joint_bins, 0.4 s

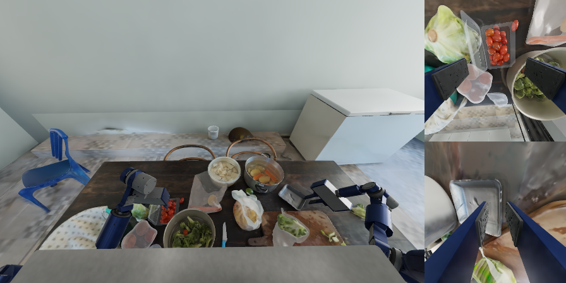R joints -80 61 129 -57 38 84 -1, 508 -587 62, 29 26 -92, -69 -61 -39, 25. L joints -93 -104 123 -117 16 118 -21, 426 259 185, 14 -1 -99, -7 -100 0, 86. Torso joints 692. Base. Camera 115 -2 858, 76 -1 -65, -1 -100 0

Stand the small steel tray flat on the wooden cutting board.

139 127 121 166 127 104 109 70 128 128 128 128 128 128 128 255 128 128 128 128
